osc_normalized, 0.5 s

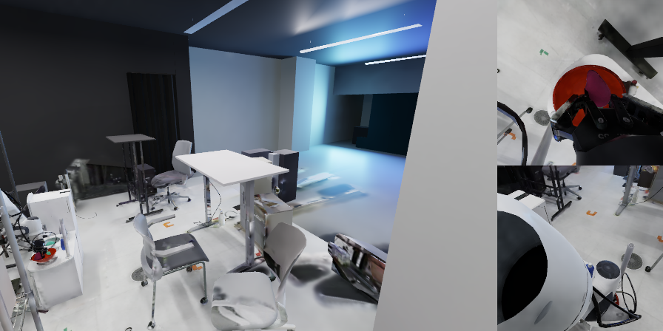R 565 -179 64, -3 -1 -100, -66 75 1, 38. Camera 1112 -2466 1274, 52 81 -26, 84 -54 0

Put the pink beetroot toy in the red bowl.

[-0.005, 0.001, -0.021, 0.002, -0.005, -0.005, 1.00]
